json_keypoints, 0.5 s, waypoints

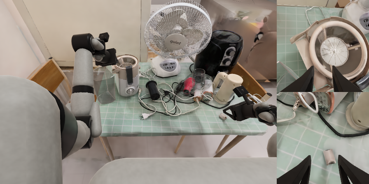R 465 -390 85, 60 21 -77, 33 -94 0, 41. L 661 179 240, 65 -30 -69, -16 -95 27, 27. Base. Camera 63 59 632, 70 0 -72, -1 -100 0
{"right": {"points": [392.6, -415.1, 177.1, 454.7, -361.2, 84.5, 474.9, -418.7, 84.7]}, "left": {"points": [582.4, 215.2, 322.9, 656.8, 156.1, 245.8, 664.3, 201.0, 233.2]}, "base": [0.0, 0.0, 0.000]}

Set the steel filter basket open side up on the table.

{"right": {"points": [392.6, -415.0, 177.0, 454.8, -361.5, 84.3, 474.7, -418.5, 84.4]}, "left": {"points": [629.0, 227.1, 306.0, 700.0, 167.6, 225.4, 703.1, 217.1, 208.6]}}
